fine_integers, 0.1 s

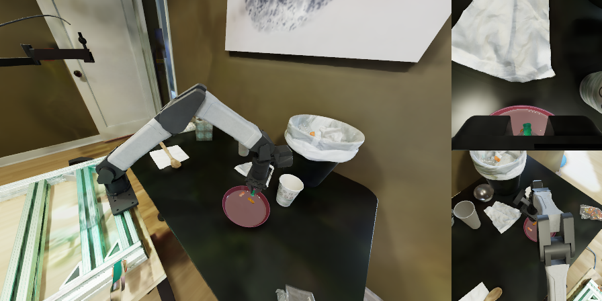R 402 -271 44, 33 15 -93, 34 -94 -3, 8. Camera 34 -481 514, 57 60 -56, 76 -65 6
40205,-27101,4362,-29607,-5181,-5370,850

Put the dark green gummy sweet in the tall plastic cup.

42261,-23976,12045,-29670,-4112,-7617,285
